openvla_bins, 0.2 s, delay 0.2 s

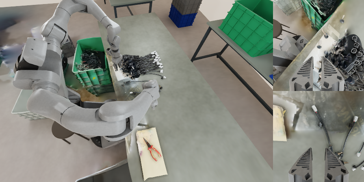R 128 115 941, 17 41 90, -25 -86 44, 57. L -181 -225 1143, -4 45 89, 53 -74 40, 36. Camera 949, 1 -51 -86

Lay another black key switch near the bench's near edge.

128 119 135 128 124 119 122 125 125 131 128 131 134 80
